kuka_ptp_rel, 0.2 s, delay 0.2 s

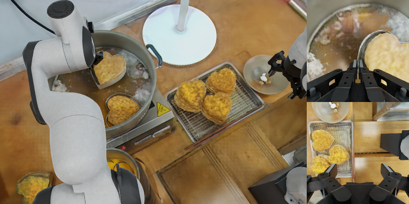R joints -1 -40 0 -154 0 112 46, 322 -372 426, -4 -1 -100, -100 1 4, 85. L joints -21 51 5 -55 -5 111 -37, 757 113 329, 8 -4 -100, -41 -91 1, 3. Camera 196 171 1182, 34 -20 -92, -51 -86 0

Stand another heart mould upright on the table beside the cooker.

L: PTP_REL {A1 0.01, A2 -0.04, A3 -0.07, A4 -0.08, A5 0.07, A6 0.00, A7 -0.06}
L: GRIP(0.1)
